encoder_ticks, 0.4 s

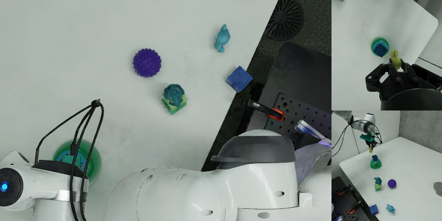R joints 23 39 2 -94 9 133 -2, 617 309 224, -5 13 -99, -35 93 14, 33. Camera 415 59 1363, 1 -4 -100, -92 -40 0
2304,2486,2073,976,2155,3559,2021,33

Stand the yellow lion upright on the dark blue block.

2255,2459,2073,942,2170,3552,1975,0
